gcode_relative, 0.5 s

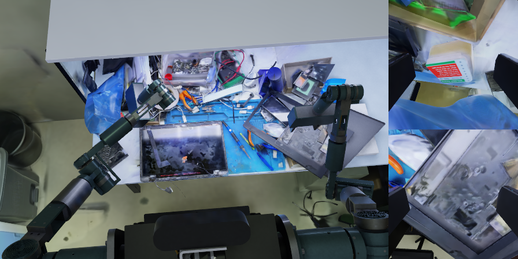R 424 -417 131, 1 0 -100, 2 -100 0, 80. L 557 252 48, 0 50 -87, -99 -14 -8, 74. Camera 7 12 1297, 35 -2 -94, -8 -100 -1

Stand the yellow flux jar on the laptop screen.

T2 G91 G1 X1.6 Y2.6 Z-2.4 A0.0 B0.0 C0.0 S72.5
